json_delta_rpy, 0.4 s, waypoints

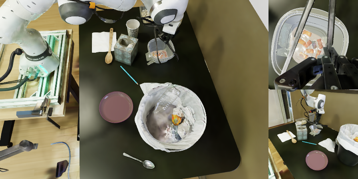R 702 94 119, -3 9 -100, 94 35 0, 9. Camera 464 -661 994, 2 45 -89, 100 -6 0

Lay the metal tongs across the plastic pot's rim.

{"arm": {"position": {"x": 0.2, "y": 1.7, "z": -5.2}, "rotation": {"roll": 0.2, "pitch": 0.7, "yaw": 0.7}, "grip": 0.00}}
